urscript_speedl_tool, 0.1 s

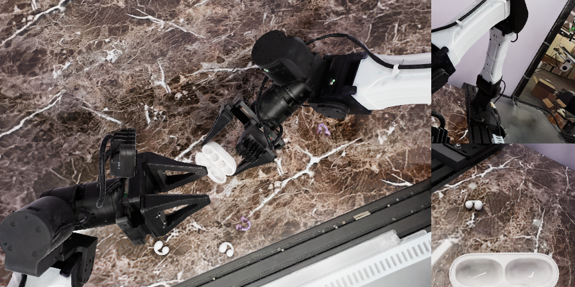R 9 647 104, -71 34 -62, -71 -30 64, 68. L -23 483 39, 98 -13 17, 8 -49 -87, 40. Camera 753, 0 98 19, 100 0 0

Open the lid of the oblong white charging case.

speedl(in_tool([-0.047, 0.008, 0.083, 0.26, -0.11, 0.39]), a=5) # right
rq_move(83) # right
speedl(in_tool([0.000, -0.002, 0.003, 0.00, 0.00, 0.00]), a=5) # left
rq_move(146) # left
